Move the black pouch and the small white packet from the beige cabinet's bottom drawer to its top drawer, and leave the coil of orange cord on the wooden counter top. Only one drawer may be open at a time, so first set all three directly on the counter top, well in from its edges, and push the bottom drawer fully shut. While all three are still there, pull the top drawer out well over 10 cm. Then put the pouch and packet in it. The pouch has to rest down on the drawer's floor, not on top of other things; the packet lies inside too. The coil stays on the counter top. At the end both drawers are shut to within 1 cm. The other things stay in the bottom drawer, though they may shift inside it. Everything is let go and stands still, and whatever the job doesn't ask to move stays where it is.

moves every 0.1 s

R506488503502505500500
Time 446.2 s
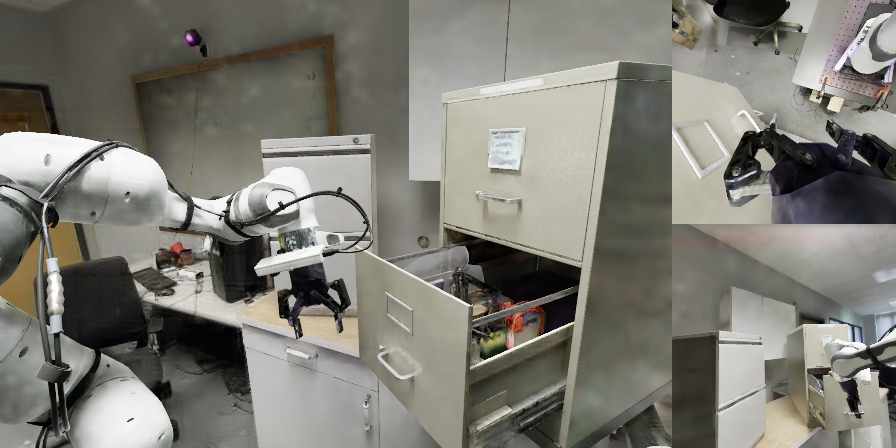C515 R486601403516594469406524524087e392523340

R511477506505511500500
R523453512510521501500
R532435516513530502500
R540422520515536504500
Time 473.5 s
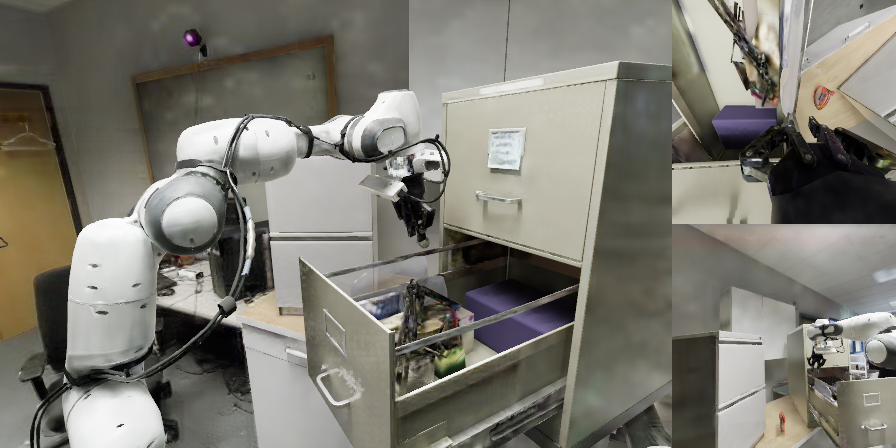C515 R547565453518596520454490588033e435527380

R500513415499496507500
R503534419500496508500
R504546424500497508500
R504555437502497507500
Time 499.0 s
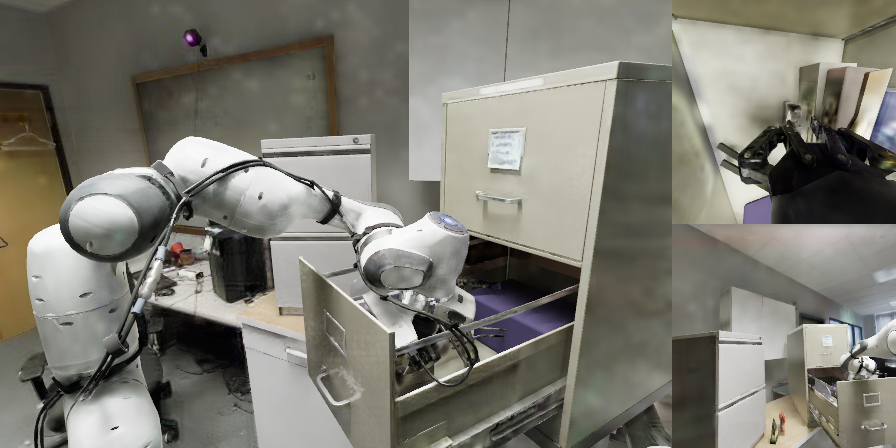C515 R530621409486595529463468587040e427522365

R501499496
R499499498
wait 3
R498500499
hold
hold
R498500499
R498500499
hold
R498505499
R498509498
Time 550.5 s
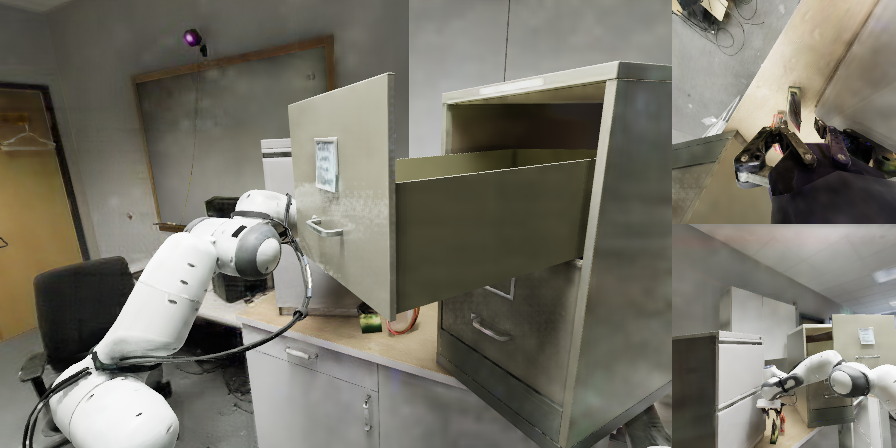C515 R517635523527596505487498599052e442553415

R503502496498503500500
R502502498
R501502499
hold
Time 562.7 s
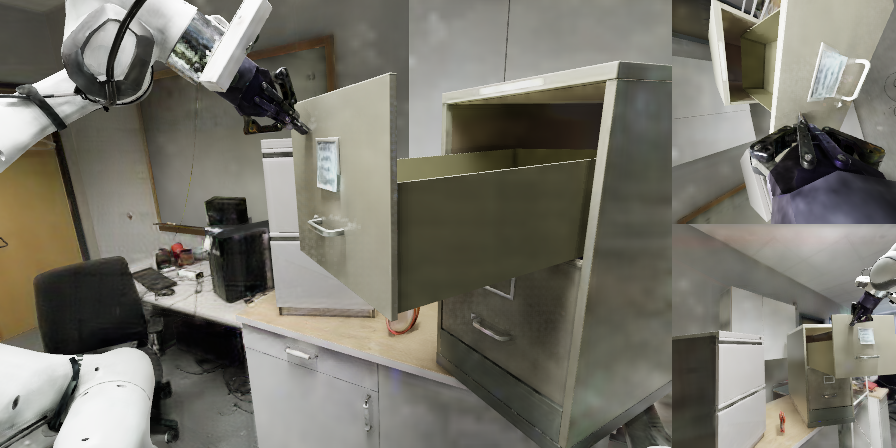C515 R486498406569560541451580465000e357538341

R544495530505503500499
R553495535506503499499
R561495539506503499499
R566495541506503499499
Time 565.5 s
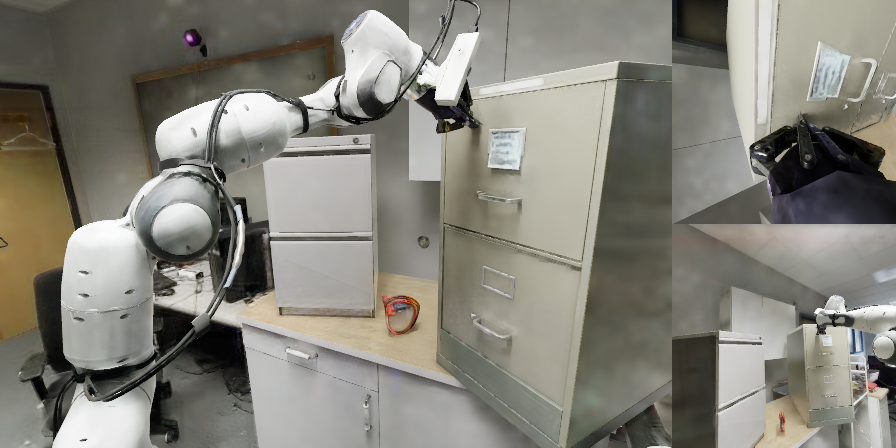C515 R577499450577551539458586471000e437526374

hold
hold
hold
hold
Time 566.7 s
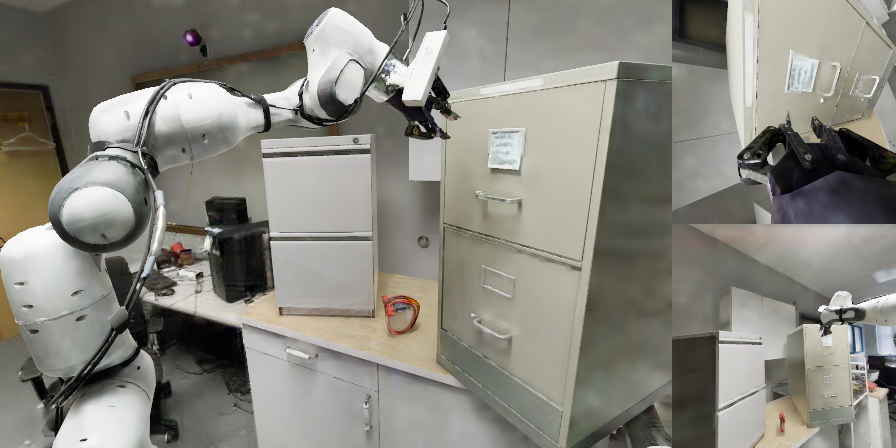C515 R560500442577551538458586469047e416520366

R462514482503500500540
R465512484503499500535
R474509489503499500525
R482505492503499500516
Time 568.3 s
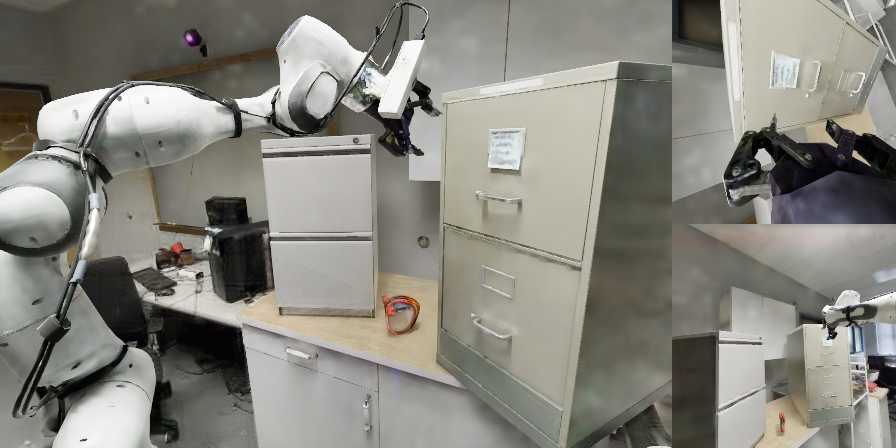C515 R550504437577551539458586471087e404519361

hold
hold
hold
hold
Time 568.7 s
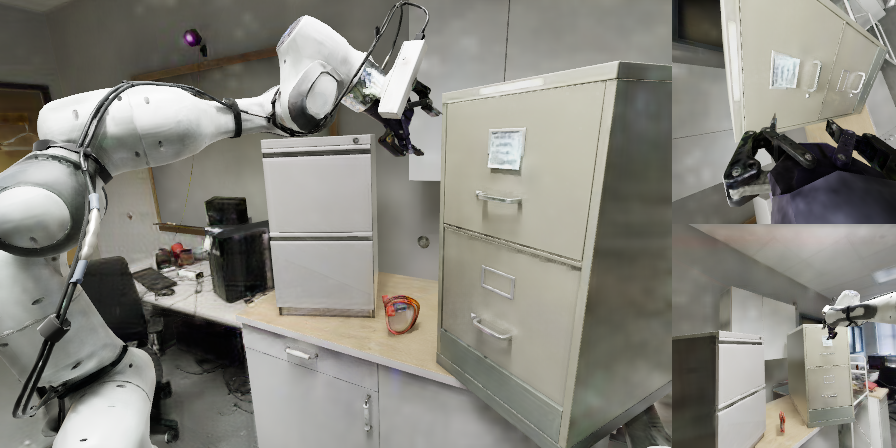C515 R550504437577551539458586471087e404519361

hold
hold
hold
hold
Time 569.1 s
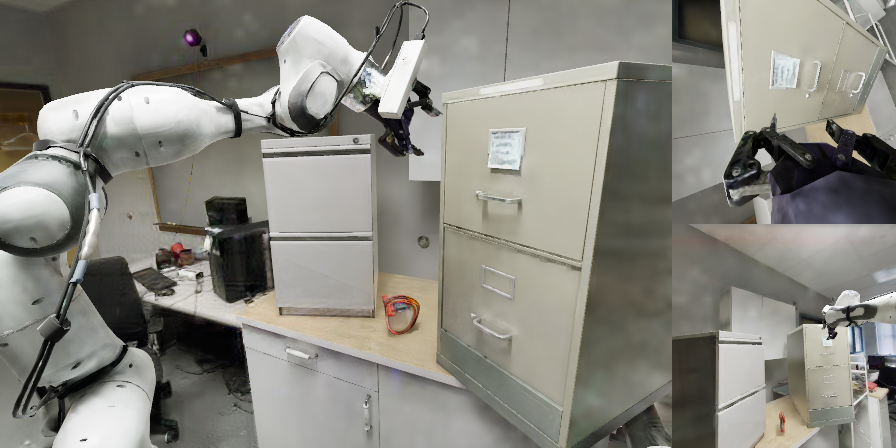C515 R550504437577551539458586471087e404519361

done
